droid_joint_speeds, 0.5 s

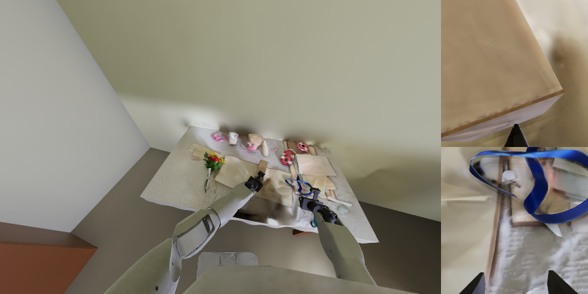R joints 23 -18 -15 97 -24 -37 -1, 432 -477 91, 65 -15 -75, -23 -97 -1, 46. L joints 28 -1 -62 -47 28 15 -1, 586 -227 23, 52 -55 -65, -71 -70 2, 0. Torso joints -135. Base. Camera 158 60 909, 66 0 -75, 1 -100 0

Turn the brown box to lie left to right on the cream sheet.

[-0.25, 0.18, 0.13, -0.01, 0.05, -0.20, -0.28, 0.26, -0.05, 0.17, -0.04, -0.39, 0.06, 0.16, -0.12, 1.00, 0.000, 0.000, 0.000, 0.000]
